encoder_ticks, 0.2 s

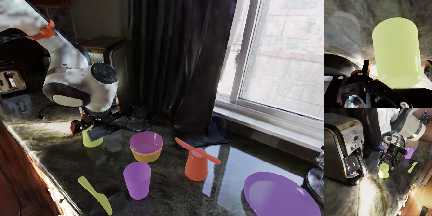R joints 18 5 -5 -139 60 141 -120, 481 198 58, 7 58 -81, -99 12 1, 84. Camera 213 -407 479, 67 57 -47, 66 -75 1
2251,2100,1987,464,2731,3648,680,84

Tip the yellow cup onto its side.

2252,2101,1993,461,2735,3666,681,43
